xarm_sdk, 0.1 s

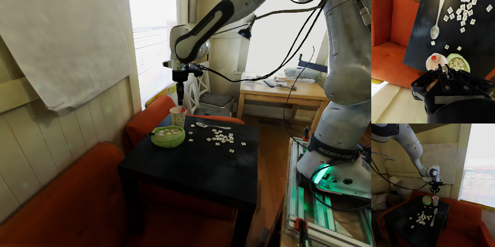R 626 -111 162, 0 -2 -100, -56 83 -2, 17. Camera 181 659 518, 42 -78 -47, -88 -48 0
arm.set_servo_cartesian([626.3, -111.3, 162.2, -179.1, -0.5, -146.2])
arm.set_gripper_position(167)

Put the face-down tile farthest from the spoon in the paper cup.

arm.set_servo_cartesian([646.1, -109.6, 148.4, -180.0, -0.1, -144.2])
arm.set_gripper_position(0)
